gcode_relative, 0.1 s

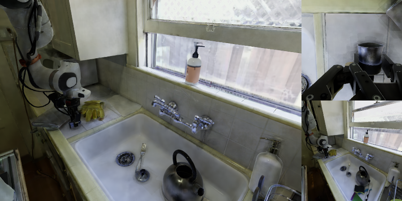R 354 327 26, -13 -1 -99, -4 100 0, 41. Camera 174 -527 575, 59 67 -46, 76 -65 2

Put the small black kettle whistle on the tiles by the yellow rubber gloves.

G91 G1 X0.0 Y0.0 Z0.0 A0.0 B0.0 C0.0 S7.2
